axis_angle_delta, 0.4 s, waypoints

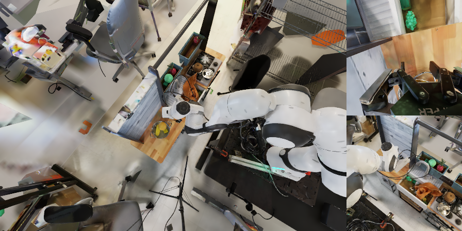R 711 108 206, 24 -1 -97, -95 18 -24, 58. Camera 558 315 1152, 14 -22 -96, -85 -53 0

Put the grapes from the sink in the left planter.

position: -3.6 -9.0 -4.3; rotation: -0.18 -0.76 0.62 13.4; gripper: 5.3
